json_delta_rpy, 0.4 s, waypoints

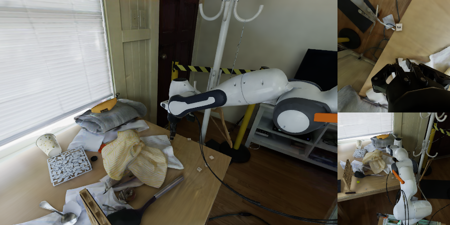R 752 246 35, 3 5 -100, -85 52 0, 33. Camera 146 672 642, 72 -47 -52, -52 -85 5

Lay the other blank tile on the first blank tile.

{"arm": {"position": {"x": -0.9, "y": -6.5, "z": -21.8}, "rotation": {"roll": -2.0, "pitch": 1.0, "yaw": 2.1}, "grip": 0.37}}
